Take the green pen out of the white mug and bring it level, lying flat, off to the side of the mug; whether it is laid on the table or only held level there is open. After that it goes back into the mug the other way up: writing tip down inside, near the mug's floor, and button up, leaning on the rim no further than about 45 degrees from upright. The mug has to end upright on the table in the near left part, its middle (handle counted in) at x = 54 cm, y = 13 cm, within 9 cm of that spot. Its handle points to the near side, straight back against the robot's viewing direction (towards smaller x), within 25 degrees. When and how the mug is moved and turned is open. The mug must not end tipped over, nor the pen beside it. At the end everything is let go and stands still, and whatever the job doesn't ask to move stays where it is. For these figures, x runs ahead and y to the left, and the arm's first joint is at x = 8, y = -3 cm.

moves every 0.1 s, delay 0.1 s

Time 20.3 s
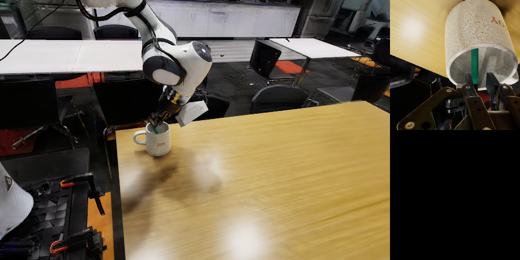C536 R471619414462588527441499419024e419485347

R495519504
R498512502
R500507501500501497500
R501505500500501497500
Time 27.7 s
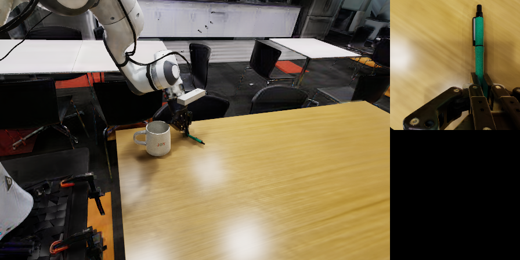C536 R502643432534590473440499420010e427508378

R498502503501499499524
R497502501501499500515
R498502500501500500506
R498501498
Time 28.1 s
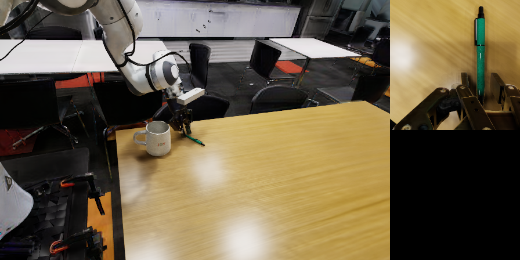C536 R502643434535590474441500419035e426508379

R498500497
R498500498
R497499498
R497499498
R497499498
R497499498
R497499498
R498499498
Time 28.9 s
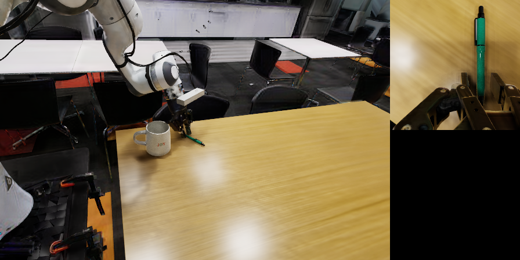C536 R502644434535590475441501419035e426508379

hold
hold
hold
hold
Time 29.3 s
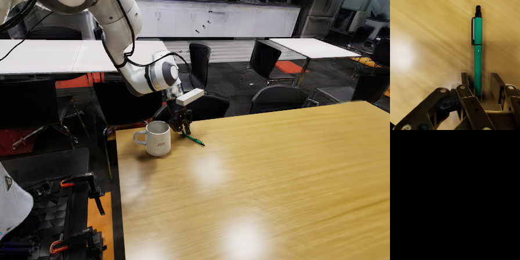C536 R502644433535590475441500420035e426507378

hold
R500493501501500502500
R500487501503500504500
R505478498507499510500
R509470495511498516500
R519471487515497522500
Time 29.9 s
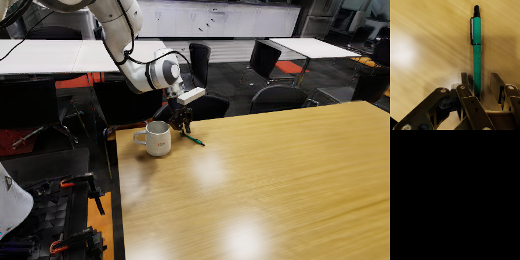C536 R501641433530593477439501421035e427506376

R527474480519497526500
R531480477521496528500
R532484478522496529500
R530486483521496527500
